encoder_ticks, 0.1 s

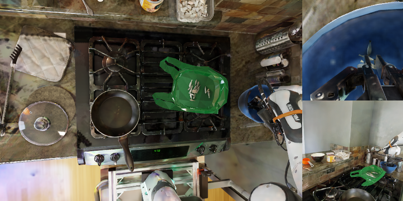R joints -39 30 -13 -105 10 134 -12, 412 -498 35, 0 0 -100, 72 70 0, 16. Camera 452 209 770, -1 -21 -98, 0 -98 21
1608,2387,1901,855,2164,3570,1913,16

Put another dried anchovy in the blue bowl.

1612,2368,1897,857,2157,3549,1918,16
